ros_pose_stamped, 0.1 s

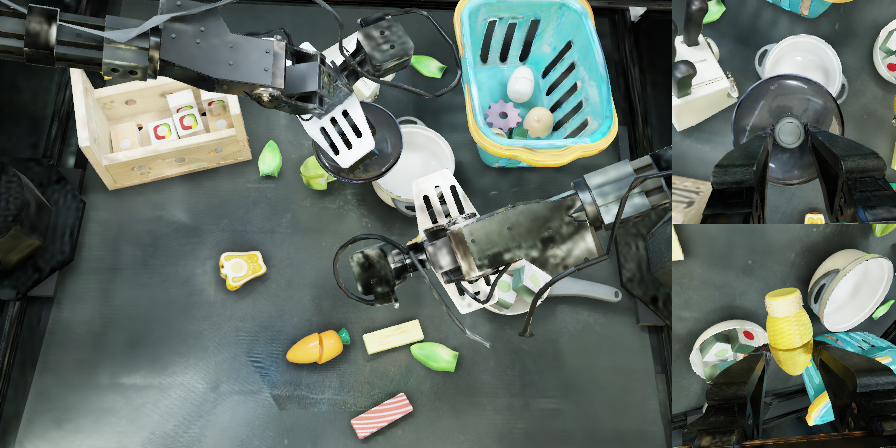R -17 -124 111, 41 -7 -91, 85 39 35, 34. L 97 -3 149, 25 -42 -87, -85 -53 1, 27. Camera -298 15 826, 37 0 -93, 4 -100 2
right_pose: {position: {x: -0.0166, y: -0.1235, z: 0.1113}, orientation: {x: 0.547, y: 0.810, z: 0.086, w: 0.194}}
right_gripper: {position: 0.0344}
left_pose: {position: {x: 0.0965, y: -0.0031, z: 0.1494}, orientation: {x: 0.846, y: -0.470, z: 0.218, w: 0.128}}
left_gripper: {position: 0.0267}

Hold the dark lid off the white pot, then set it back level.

right_pose: {position: {x: 0.0453, y: -0.1094, z: 0.1038}, orientation: {x: 0.595, y: 0.787, z: 0.061, w: 0.154}}
right_gripper: {position: 0.0000}
left_pose: {position: {x: 0.1350, y: 0.0648, z: 0.1670}, orientation: {x: 0.862, y: -0.440, z: 0.222, w: 0.120}}
left_gripper: {position: 0.0000}
